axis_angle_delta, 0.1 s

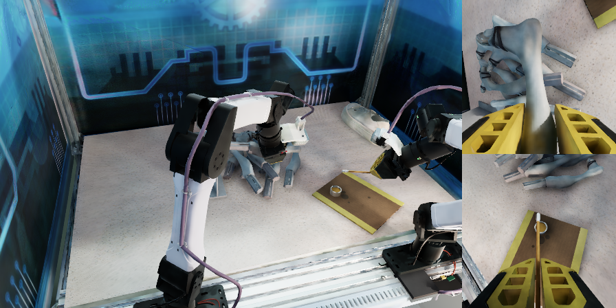R 204 -261 134, 45 52 -73, 76 -65 1, 3. L 335 -11 145, 41 -28 -87, -91 -1 -42, 29. Camera -428 303 751, 77 -20 -60, -24 -97 1

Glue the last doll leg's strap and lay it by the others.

right position: 1.1 -3.5 -4.6; rotation: 0.46 -0.77 -0.45 17.9; gripper: 0.0
left position: 2.6 -2.2 -1.3; rotation: -0.25 0.02 0.97 24.8; gripper: 0.0
